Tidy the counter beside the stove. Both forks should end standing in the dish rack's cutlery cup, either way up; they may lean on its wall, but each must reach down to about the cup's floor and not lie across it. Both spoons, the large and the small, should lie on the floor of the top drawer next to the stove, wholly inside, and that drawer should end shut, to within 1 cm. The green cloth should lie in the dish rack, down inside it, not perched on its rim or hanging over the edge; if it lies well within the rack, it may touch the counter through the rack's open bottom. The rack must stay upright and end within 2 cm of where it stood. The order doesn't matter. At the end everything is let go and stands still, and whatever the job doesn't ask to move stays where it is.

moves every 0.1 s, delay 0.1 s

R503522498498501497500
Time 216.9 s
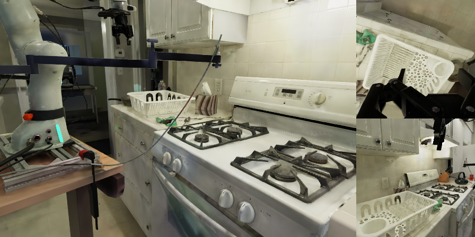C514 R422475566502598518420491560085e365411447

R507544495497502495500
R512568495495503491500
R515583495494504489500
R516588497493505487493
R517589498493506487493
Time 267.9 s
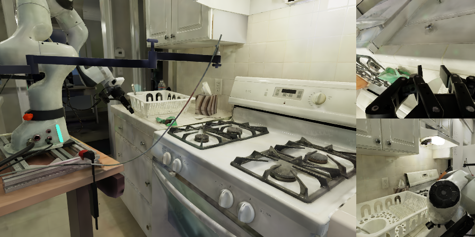C514 R435561556558574467499541591036e360429502

R518431462524542520521
R527445462525542520526
R535456463525541520517
R544476465525540519525
R550492469524539517521
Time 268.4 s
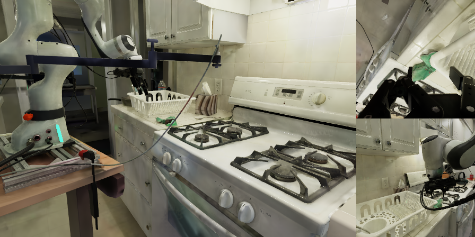C514 R458538543528592472545513588071e380416482

R551518475523536516513
R553537482522533513500
R550559486519530510500
R547575490516527509500
R534583496510517507500
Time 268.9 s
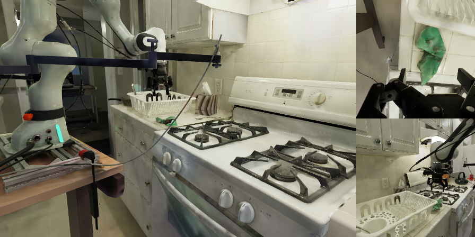C514 R481547533505600496580499559084e389420487

R524584500505509505500
R511571506502503504500
R502558511502500504500
R497544514503499504500
R495536514504498504500
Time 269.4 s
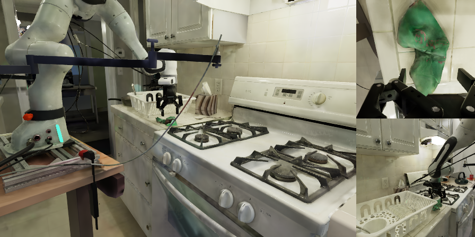C514 R489569529503600496586499551084e398432503

R493528512505498503500
R492524511505498503500
R491519510505498504500
R490516510504499504500
R490512510504499504500
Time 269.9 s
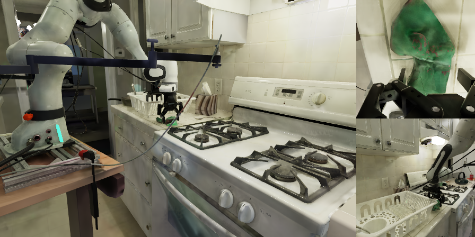C514 R490577530503600496586499552084e401438507

R490509510504499503500
R489509510505499504500
R489509510505499504500
R489509509504499504500
R489509509504499504500
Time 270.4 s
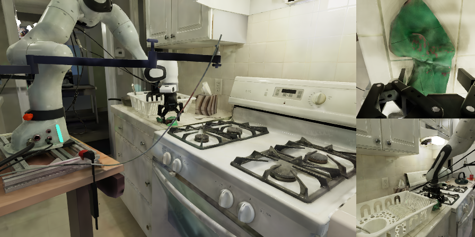C514 R491578530503600496586499552084e402438507

R489508508503499503500
R492505505502499502500
R496502503
R498500501
R498500501
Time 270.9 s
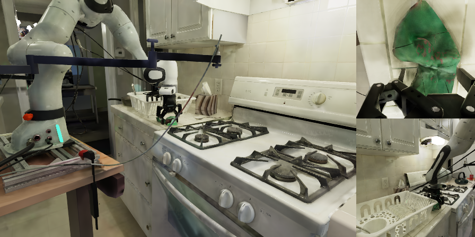C514 R488580532501600499585500553084e403439507

R498500501
R498500500
R498500500
R498500500
R498500500
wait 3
R498497500500500501484
R498494500500500501484
R499492500500500501469
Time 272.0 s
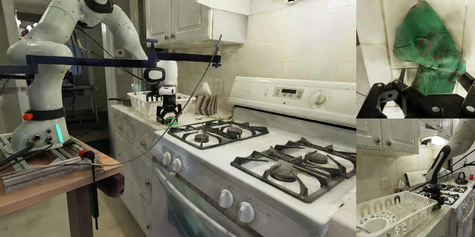C514 R488579533500600500585500553073e403438507

R499495497499500500479
R499496496499500500468
R499495495499500500473
R499497493498500500460
R498499492498500500460
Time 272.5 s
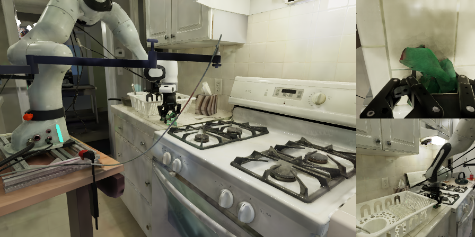C514 R488577535500600502585499553048e402437506

R498500491497500500460
R498500491497500500460
R498500491497500500460
R498500491
R501485486
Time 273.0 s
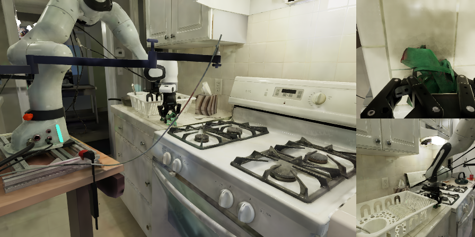C514 R488577535500600502585499553048e402436505

R504470480
R508445474
R510422474
R507404486503498501490
R502396498504495502490
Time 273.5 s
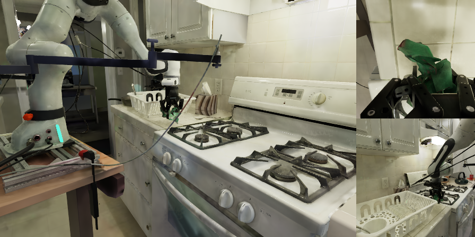C514 R493566526502600496584501555048e399432501

R491402524505485502490
R486410544504476502490
R481427565503468501490
R479441576502463500490
R478459583500459500490
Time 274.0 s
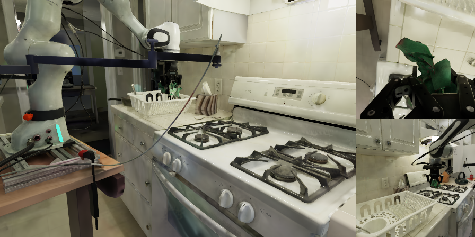C514 R489535537500600500568500574048e393420486

R478471586499457499490
R479483586499455499490
R482492586498453498490
R483503586498453498490
R483511588498453499490
